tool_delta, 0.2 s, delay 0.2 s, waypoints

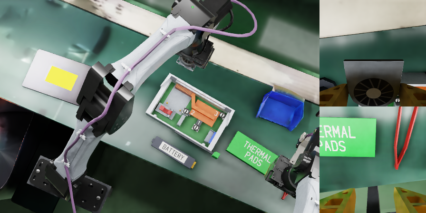R 299 962 49, 0 100 0, 86 0 -51, 36. L 79 953 370, 5 100 6, 87 -1 -50, 49. Camera 1064, 0 97 24, 100 0 0

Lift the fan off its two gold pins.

R500500500500500500499 L494495553501492503489
